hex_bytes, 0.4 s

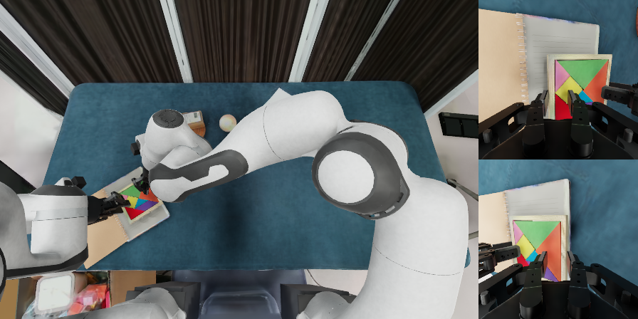R -280 797 244, -37 90 -23, 76 43 49, 29. L -370 805 184, 35 90 26, 74 -43 51, 29. Camera 856, 0 92 40, 100 0 0

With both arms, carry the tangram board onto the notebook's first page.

85F7A38527FA7EC7D9A9484478A7E77FF80B7F1A81
